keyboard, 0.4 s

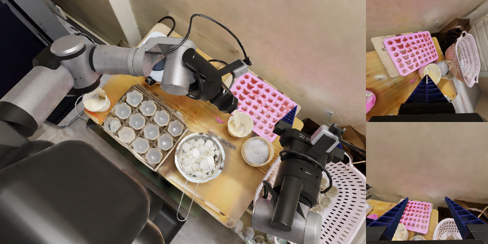R 326 655 140, 44 31 84, 89 1 -46, 99. L 161 799 205, 65 75 -13, 40 -48 -78, 2. Camera 935, 0 98 19, 100 0 0

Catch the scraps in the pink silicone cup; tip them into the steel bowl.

L> f1 x2
